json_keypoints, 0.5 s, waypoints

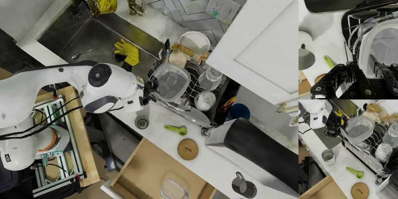R 566 -19 402, 46 -10 -88, 76 55 34, 31. Camera 473 -203 1171, 8 22 -97, 94 -34 0
{"arm": {"points": [510.6, -7.7, 508.1, 546.4, -33.3, 393.6, 585.4, -5.3, 410.9]}}

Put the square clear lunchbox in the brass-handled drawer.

{"arm": {"points": [520.4, -13.0, 501.0, 555.5, -41.6, 387.0, 594.6, -12.7, 403.3]}}
